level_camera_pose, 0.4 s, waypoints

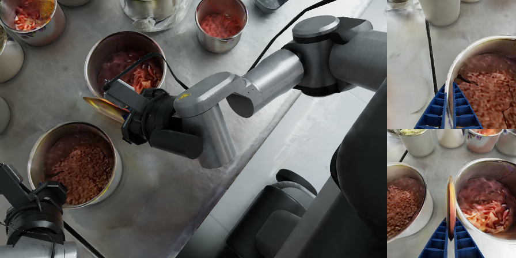R -149 702 215, -62 73 30, 43 0 90, 7. L -345 740 51, -43 77 48, 77 3 64, 8. Camera 847, 0 97 25, 100 0 0
R463675304438573530543500590007 L414685263457577548577503564008

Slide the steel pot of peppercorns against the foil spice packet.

R463675304438573530543500590000 L414685264457577548577502564000
